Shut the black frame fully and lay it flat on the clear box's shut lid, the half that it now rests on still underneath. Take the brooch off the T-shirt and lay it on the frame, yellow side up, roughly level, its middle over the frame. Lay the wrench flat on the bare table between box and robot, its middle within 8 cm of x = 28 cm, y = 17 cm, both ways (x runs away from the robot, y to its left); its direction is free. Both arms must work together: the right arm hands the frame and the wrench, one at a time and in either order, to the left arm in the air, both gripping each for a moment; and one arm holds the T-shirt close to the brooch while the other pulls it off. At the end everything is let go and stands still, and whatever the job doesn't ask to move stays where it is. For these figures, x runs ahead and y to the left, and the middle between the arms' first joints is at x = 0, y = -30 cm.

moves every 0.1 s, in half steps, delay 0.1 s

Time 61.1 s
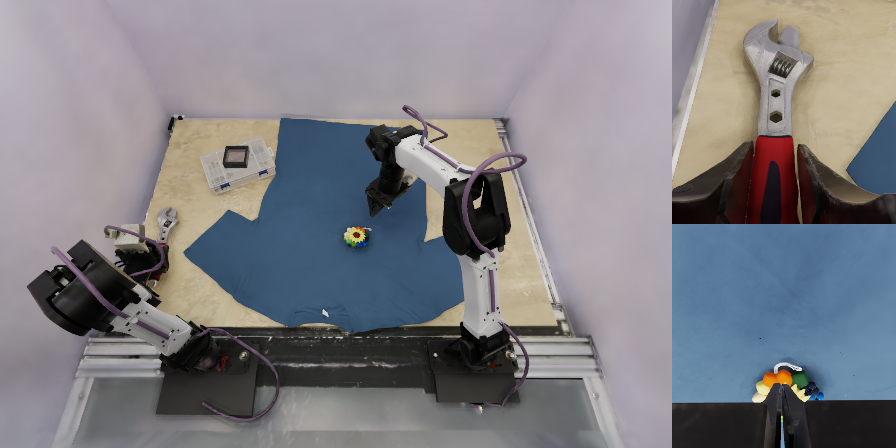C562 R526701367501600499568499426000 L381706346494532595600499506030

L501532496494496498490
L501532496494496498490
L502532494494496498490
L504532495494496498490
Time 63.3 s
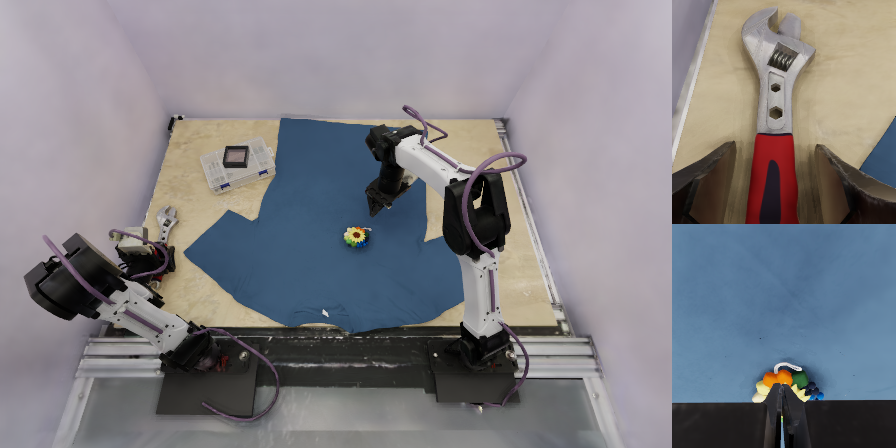C562 R526701367501600499568499426000 L380709347494530595600501506055

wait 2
L499470497
L499442496
L522408493500500500534
L546390491498500499534
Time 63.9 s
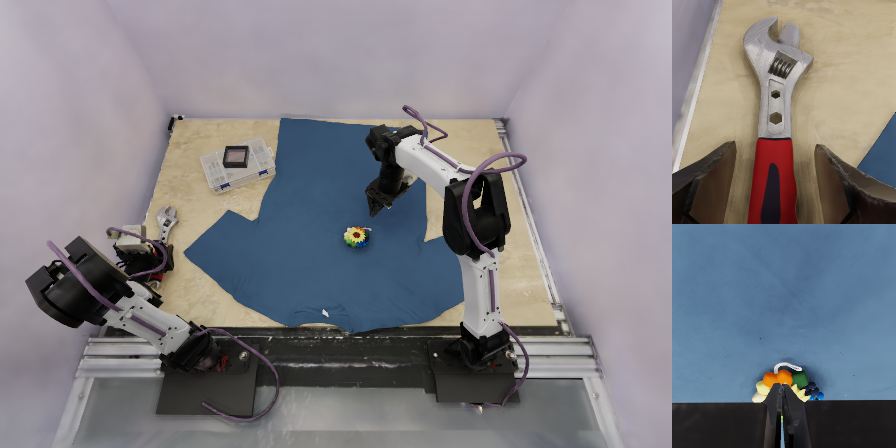C562 R526701367501600499568499426000 L380704347493529596600503506059

L574428488494500492524
L596478488488498481500
L601524485482494472500
L575546480479492471500
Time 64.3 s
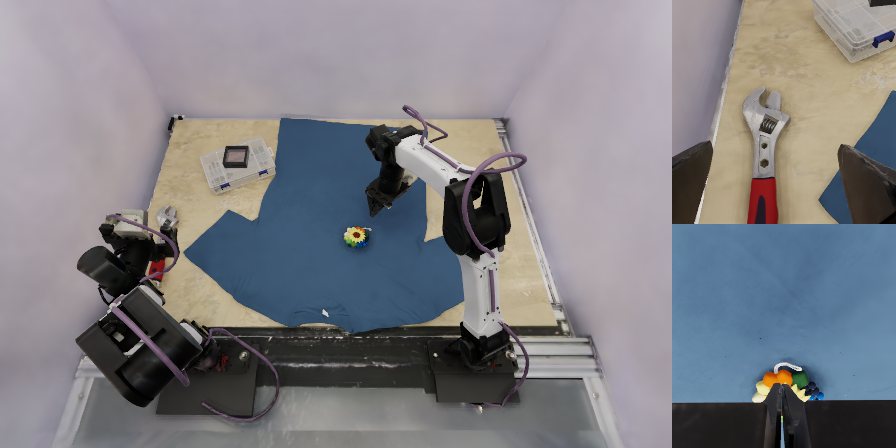C562 R526701367501600499568499426000 L390685348495522598599512502088

L566530483484488479500
L560516486488486485500
L579512488490488488500
L557514489490488488500
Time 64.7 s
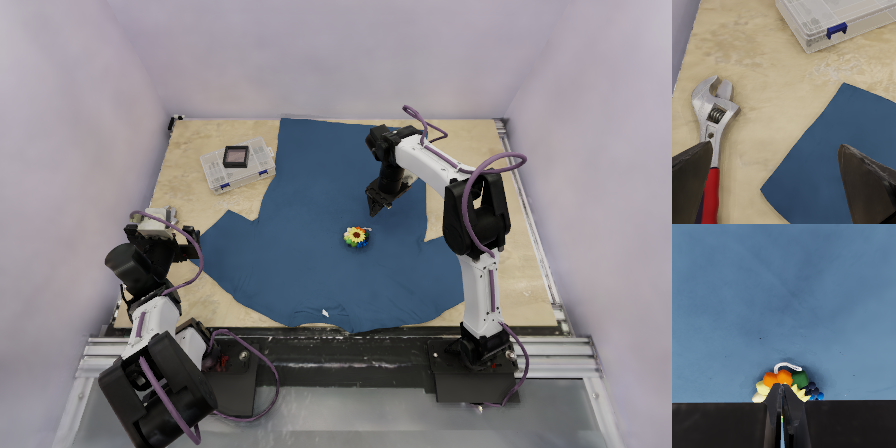C562 R526701367501600499568499426000 L404686348498525597600507500088

L547516487488484487500
L547522487485482488500
L566518488487484489500
L546508489492486493500
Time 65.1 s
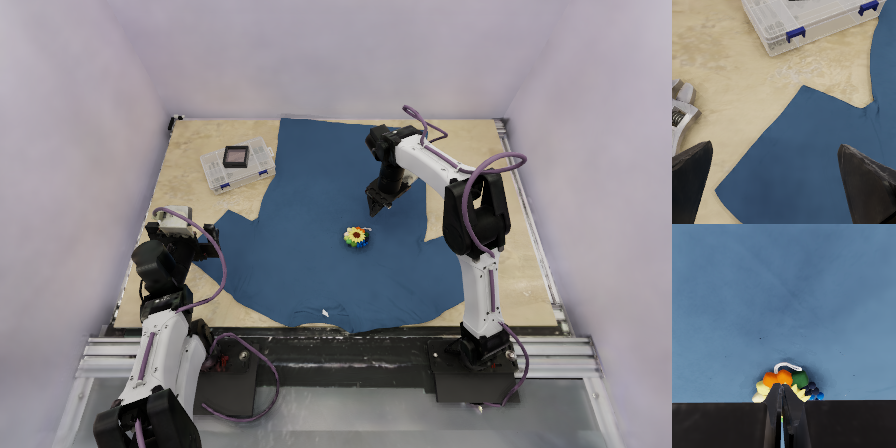C562 R526701367501600499568499426000 L416685348500527596600505498088

L535506491491480495500
L532508493489480496500
L559500496491486497500
L540488500497486497500
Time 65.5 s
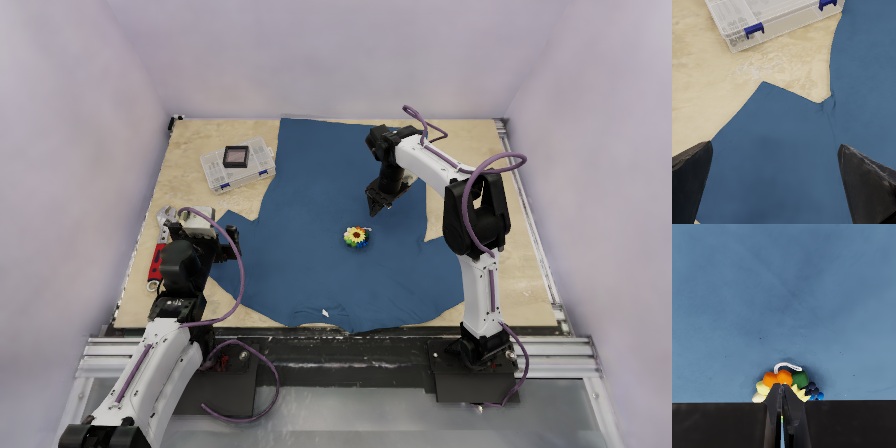C562 R526701367501600499568499426000 L429686346503530595600505495088

L533478508499484497500
L536476511501486498500
L560476511499494497500
L548474509
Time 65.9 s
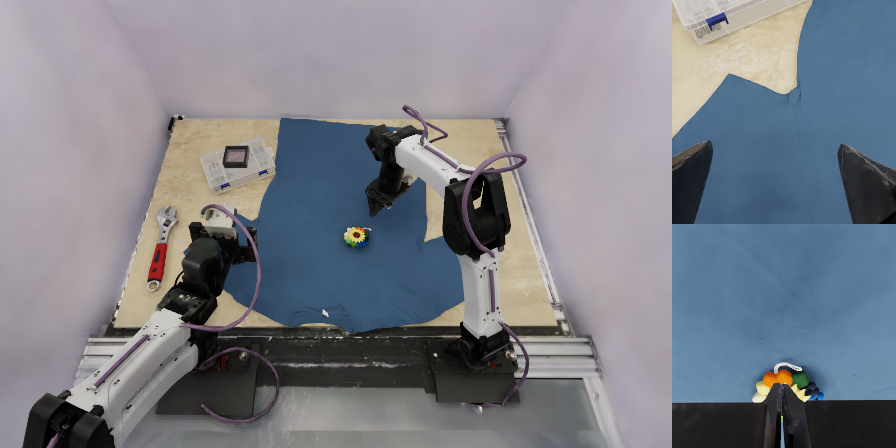C562 R526701367501600499568499426000 L439687346505534594600506493088

L547472512504498495500
L552472514504502495500
L575472516502510494500
L564470517505508493500
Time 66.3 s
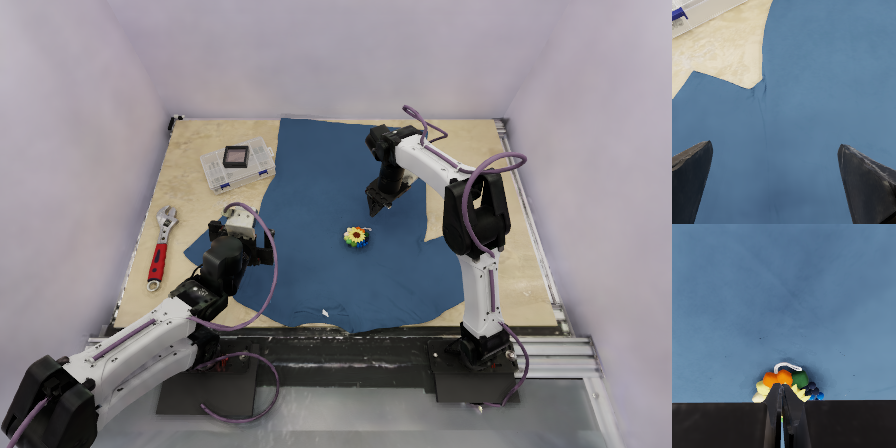C562 R526701367501600499568499426000 L447688345509538592599507488088

L563474519503512492500
L569478516500516494500
L581472518501520492500
L596476517499528491500
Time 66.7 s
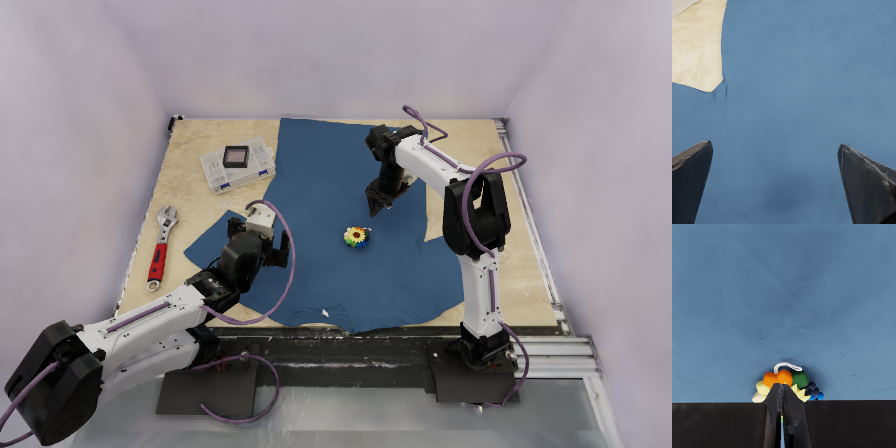C562 R526701367501600499568499426000 L459690345518544588597509476088

L600484512496534492500
L591482512497532490500
L598482512496536492500
L602482511496538492500
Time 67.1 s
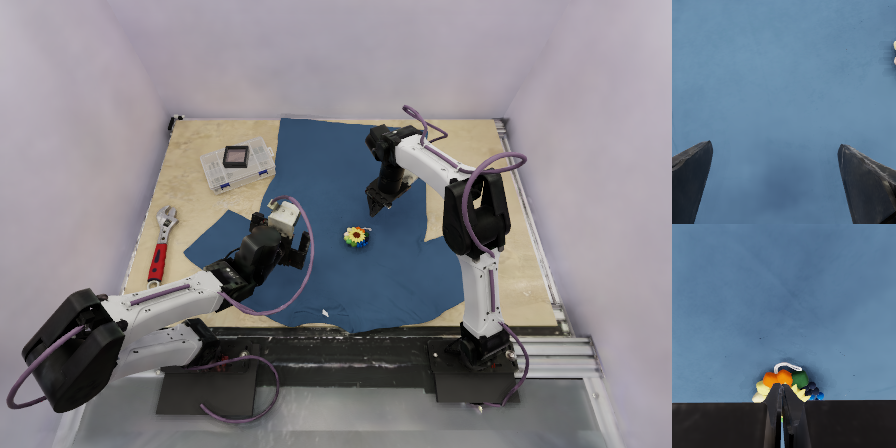C562 R526701367501600499568499426000 L471692345530549581592507461088

L598482512496536494500
L601484509496538494500
L597484507496536494500
L593486506496536494500
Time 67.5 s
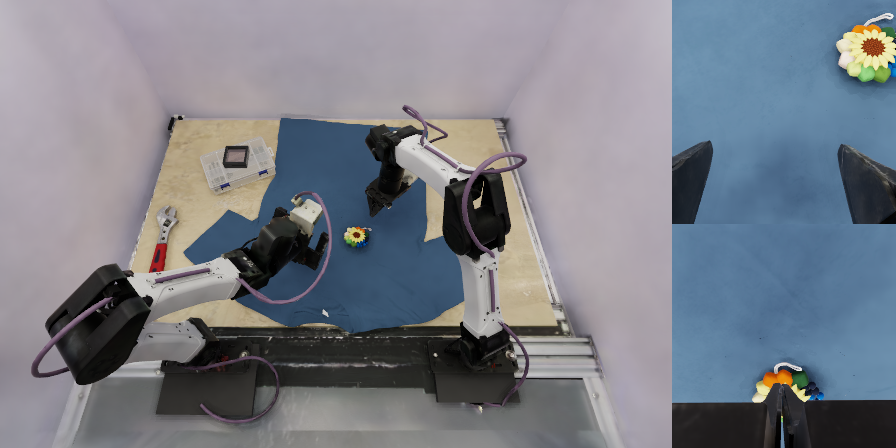C562 R526701367501600499568499426000 L483694346543554572584505446088

L570484506499526496500
L559484506499524496500
L553482506499520496500
L553482506499520496500
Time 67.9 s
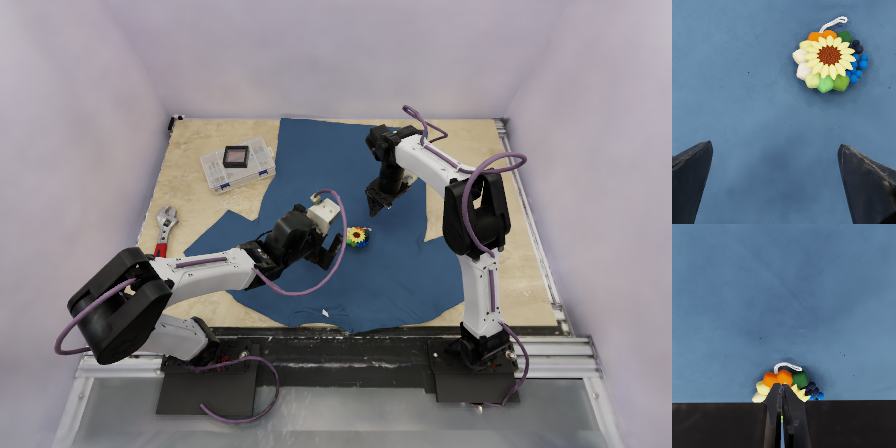C562 R526701367501600499568499426000 L492695346551557564577503436088

L547484504499518496500
L540488502499516497500
L531488503499512497500
L528488504501510498500
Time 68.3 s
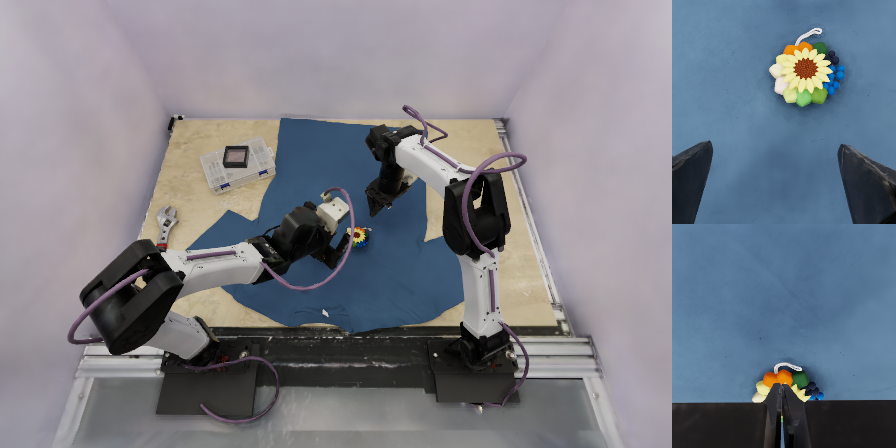C562 R526701367501600499568499426000 L497695346556557560573501431088

L528488504501510498500
L529490502498512499500
L530490504498512499500
L524488504501510498500
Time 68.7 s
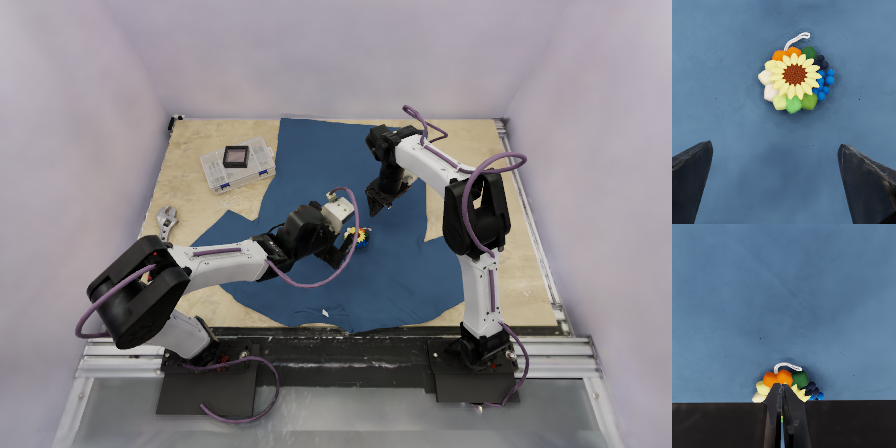C562 R526701367501600499568499426000 L500695346558558557570500428088

L516488502501506498500
L513488500
L512488502
L510488501
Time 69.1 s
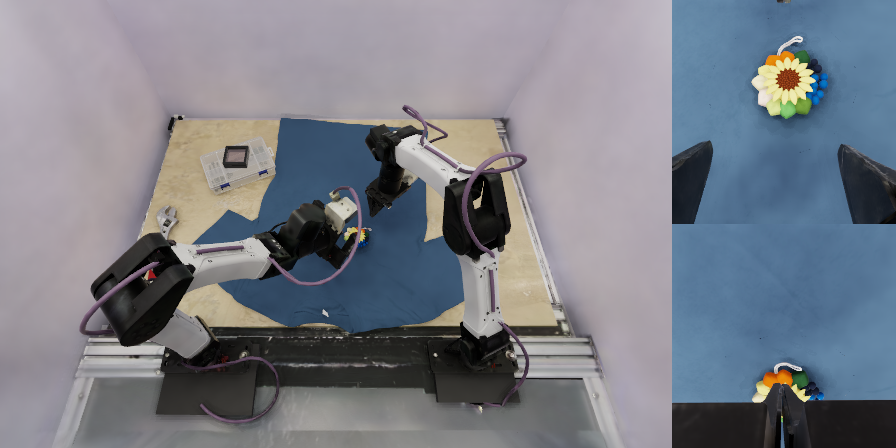C562 R526701367501600499568499426000 L502695346560558555568500427088

L509488503
L509488503
L508490503
L504496501
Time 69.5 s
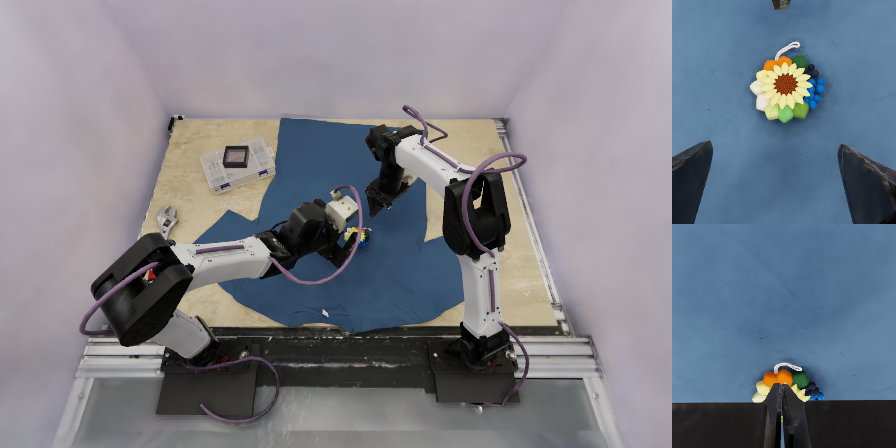C562 R526701367501600499568499426000 L503694347560557555568500426088

hold
hold
hold
hold
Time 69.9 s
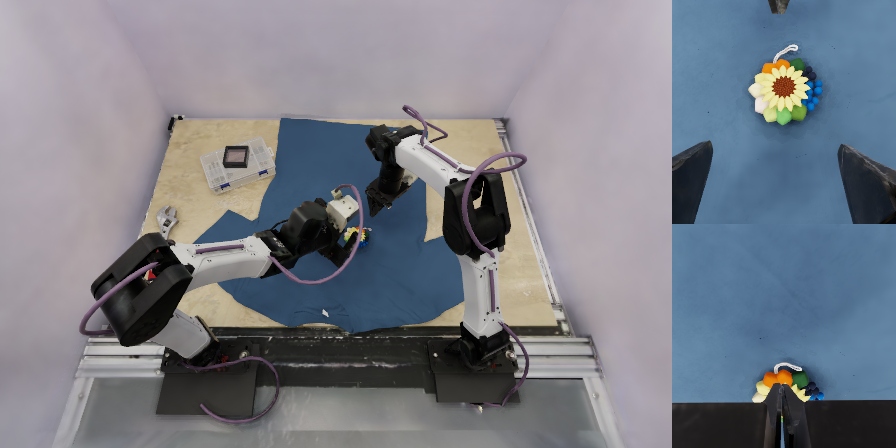C562 R526701367501600499568499426000 L503694347561557555567500426088

hold
R505516498 L510512508
R508530494 L521522514
R512548491 L536536524
R515560486 L547538530
R512546490 L542518530506500494500
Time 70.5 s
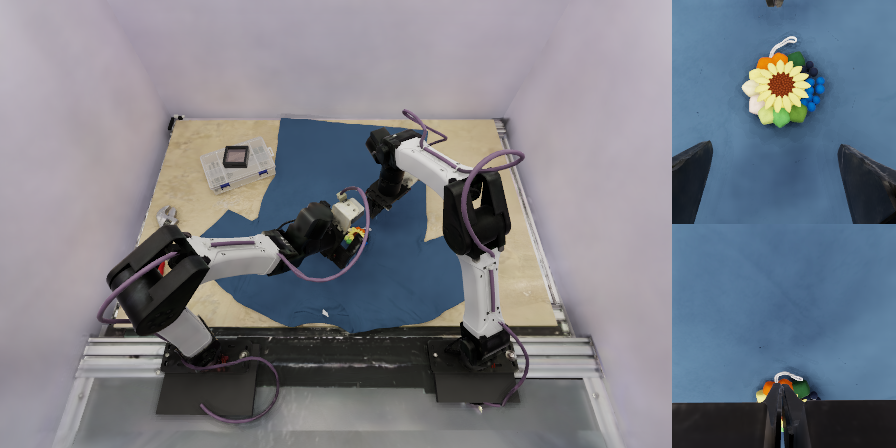C562 R526705367501600499567499426000 L505700347559561553567500425088

R506536494 L540508531508498490500
R504530495 L537500532510498489500
R505530491 L537500532510496491500
R507532487 L532506529507496492500
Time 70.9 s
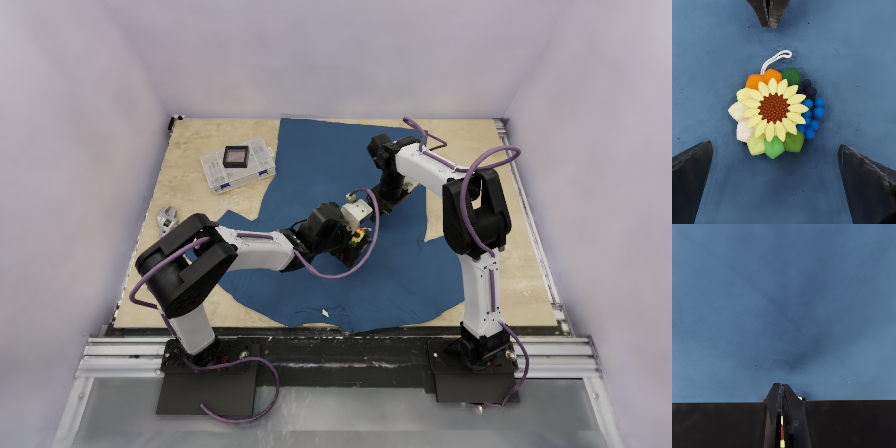C562 R527709367500600500567500426000 L510706350560561552566500425088

R507530487 L526504522507498492500
R507530486 L520500522507496492500
R508528484494498498500 L517494519507496492500
R509528482494498498500 L516492521507496492500
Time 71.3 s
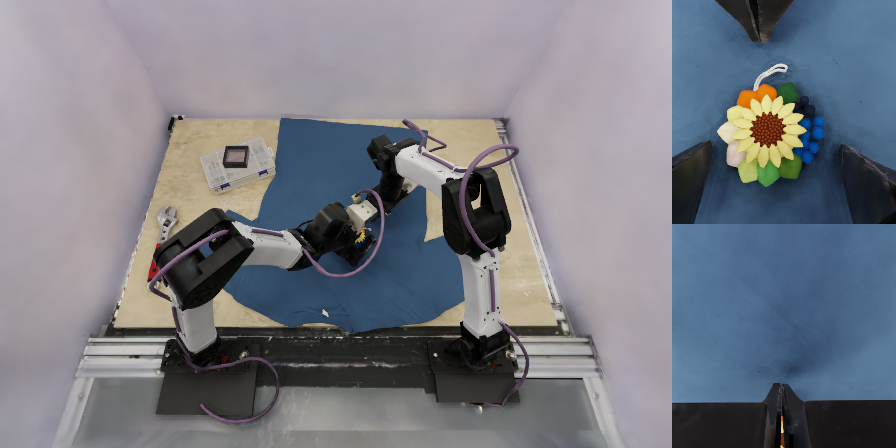C562 R527710368499600501567501426000 L513709352560561552566500424088

R508528484494498498500 L516492521507496492500
R508526484494498498500 L516496521506496494500
R508522484494498498500 L513498517505496493500
R508522484492498497500 L511496517505496493500
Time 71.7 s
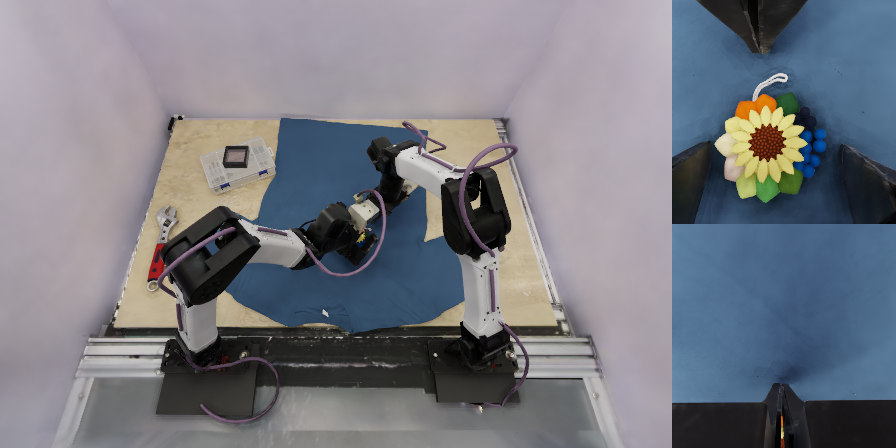C562 R527711368499600502567502426000 L515710354560560552566500425088

R509522482492498497500 L507496511504496495500
R509520482492498497500 L503496510504496495500
R508518484492498497500 L502496507
R506512489 L502496507
